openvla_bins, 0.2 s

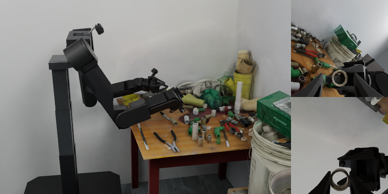R 136 -33 1905, -11 -40 91, -81 57 15, 25. L 109 -68 1938, 87 5 -49, -43 -42 -80, 42. Camera 797, 0 -94 -34

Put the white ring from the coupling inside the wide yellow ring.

128 128 128 128 128 128 51 131 132 124 128 128 128 111
